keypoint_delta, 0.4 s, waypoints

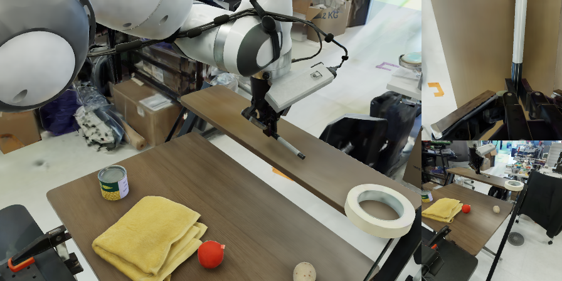R 133 477 745, 13 97 19, -82 21 -53, 12. Camera 638, 0 56 83, 100 0 0

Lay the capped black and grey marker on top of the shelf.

R497508506499503480520498492
